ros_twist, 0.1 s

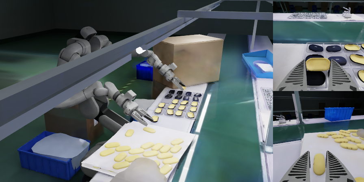R 530 -277 82, 88 -23 -42, -26 -97 -1, 53. L 591 435 69, 77 2 -63, 3 -100 1, 79. Camera 971 -1660 803, -33 88 -34, 94 35 0

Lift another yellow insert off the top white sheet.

right_twist: {linear: {x: -0.010, y: 0.009, z: -0.033}, angular: {x: 0.03, y: 0.03, z: 0.00}}
right_gripper: {position: 0.054}
left_twist: {linear: {x: 0.005, y: 0.015, z: -0.010}, angular: {x: 0.00, y: 0.00, z: 0.00}}
left_gripper: {position: 0.067}
